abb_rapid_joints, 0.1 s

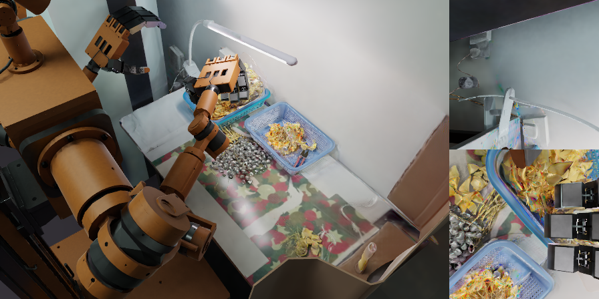R joints 125 -112 -113 -54 43 15 -66, 516 119 112, -2 -23 -97, -99 16 -2, 38, tips -132 -53 131, -145 -103 127, -114 -125 127, -92 -150 115. L joints -58 -107 -122 102 -158 -72 -25, 406 434 164, 57 2 -82, 54 75 39, 121, tips -132 38 143, -217 178 106, -192 209 104, -161 233 94. Camera -44 -709 1049, 37 53 -76, 82 -58 0
T_ROB_R: MoveAbsJ [125.1,-112.3,-112.9,-54.5,43.3,14.7,-66.5], vmax, fine, tool0;
T_ROB_R: g_MoveTo 38.3;
T_ROB_R: Set_thumb [-131.5,-53.3,131.3];
T_ROB_R: Set_index [-145.1,-103.2,126.7];
T_ROB_R: Set_middle [-113.8,-124.8,127.2];
T_ROB_R: Set_ring [-92.0,-150.5,114.6];
T_ROB_L: MoveAbsJ [-57.7,-106.6,-121.9,101.9,-157.5,-71.9,-25.4], vmax, fine, tool0;
T_ROB_L: g_MoveTo 121.0;
T_ROB_L: Set_thumb [-131.5,38.0,142.9];
T_ROB_L: Set_index [-217.1,178.3,105.8];
T_ROB_L: Set_middle [-192.1,209.3,104.0];
T_ROB_L: Set_ring [-161.2,232.6,93.6];

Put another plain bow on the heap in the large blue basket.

T_ROB_R: MoveAbsJ [126.3,-111.4,-114.9,-52.0,45.5,13.0,-66.0], vmax, fine, tool0;
T_ROB_R: g_MoveTo 37.5;
T_ROB_R: Set_index [-145.6,-103.6,127.0];
T_ROB_R: Set_ring [-91.2,-149.7,114.5];
T_ROB_L: MoveAbsJ [-58.0,-106.3,-122.0,101.3,-157.7,-72.1,-25.4], vmax, fine, tool0;
T_ROB_L: Set_thumb [-131.4,37.5,143.2];
T_ROB_L: Set_index [-216.6,178.0,106.4];
T_ROB_L: Set_middle [-191.5,208.8,104.7];
T_ROB_L: Set_ring [-160.4,231.9,94.4];
